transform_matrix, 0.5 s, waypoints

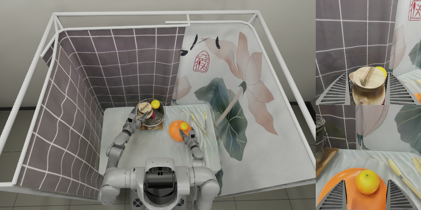R 440 -240 91, 83 10 -54, 12 -99 0, 94. L 506 115 324, 86 -35 -36, -38 -92 0, 86. Camera -129 17 1517, 49 -2 -87, -3 -100 0
right matrix: 0.540 0.120 0.833 0.440 0.069 -0.993 0.099 -0.240 0.839 0.004 -0.544 0.091; gripper: 0.094
left matrix: 0.333 -0.382 0.862 0.506 -0.142 -0.924 -0.355 0.115 0.932 -0.004 -0.362 0.324; gripper: 0.086

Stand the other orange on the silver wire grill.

right matrix: 0.541 0.118 0.833 0.482 0.066 -0.993 0.098 -0.238 0.839 0.002 -0.545 0.047; gripper: 0.095
left matrix: 0.340 -0.383 0.859 0.504 -0.141 -0.924 -0.357 0.114 0.930 0.000 -0.368 0.321; gripper: 0.087
